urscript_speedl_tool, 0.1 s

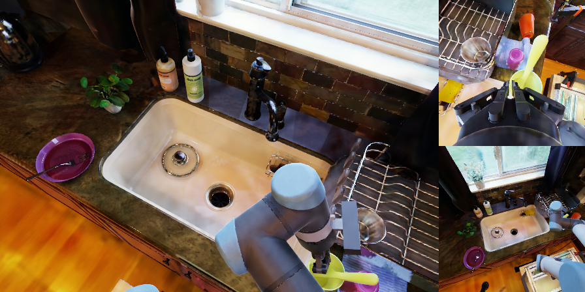R 225 658 135, 39 90 -18, -22 -10 -97, 7. Camera 805, -1 84 54, 100 1 0

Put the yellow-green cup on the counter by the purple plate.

speedl(in_tool([-0.065, -0.031, -0.070, 0.10, 0.03, -0.23]), a=5)
rq_move(255)
